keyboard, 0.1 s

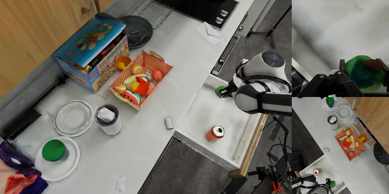R 389 818 424, -6 99 14, -92 0 -40, 47. Camera 1004, 0 89 45, 100 0 0

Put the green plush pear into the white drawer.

> f20 x39
